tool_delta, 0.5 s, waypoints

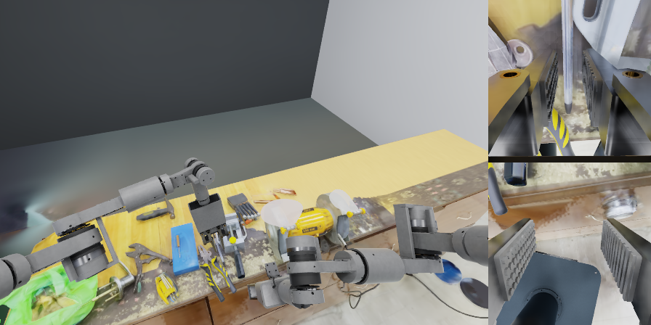R 63 661 273, -9 90 42, 98 0 21, 47. L -90 729 436, 16 98 -16, 92 -9 38, 17. Base. Camera 761, 0 64 77, 100 0 0

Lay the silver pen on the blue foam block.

R500500500500499499503 L501497512500499499491 B500500500
